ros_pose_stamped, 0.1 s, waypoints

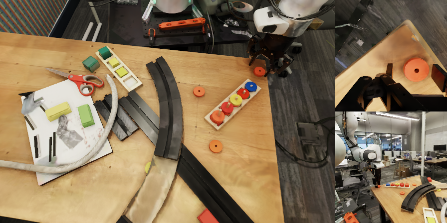R 393 274 16, 0 1 -100, 78 63 1, 56. Camera 805 -63 535, -45 3 -89, 5 100 0
pose: {position: {x: 0.3925, y: 0.2741, z: 0.0165}, orientation: {x: -0.432, y: -0.902, z: -0.004, w: 0.001}}
gripper: {position: 0.0561}

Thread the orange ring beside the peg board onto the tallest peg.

pose: {position: {x: 0.3988, y: 0.2771, z: 0.0146}, orientation: {x: -0.427, y: -0.904, z: 0.001, w: 0.002}}
gripper: {position: 0.0556}
